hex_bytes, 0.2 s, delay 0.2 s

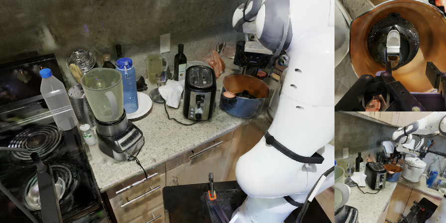R 392 533 891, 0 100 0, -97 0 26, 55. Camera 746, 0 66 75, 100 0 0

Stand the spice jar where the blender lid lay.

9468E07DA8087F37CC5EF
